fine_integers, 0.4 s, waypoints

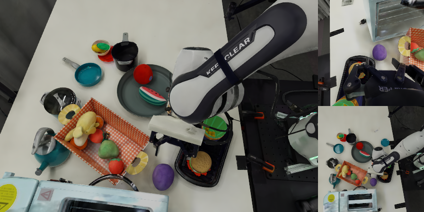R 501 121 90, 12 59 -80, 96 -29 -7, 84. Camera 527 268 731, 3 -46 -89, -100 -6 0
50088,12140,8981,-21304,-15473,-6480,8402

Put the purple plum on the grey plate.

52017,17207,2526,-21442,-15020,-6728,8408
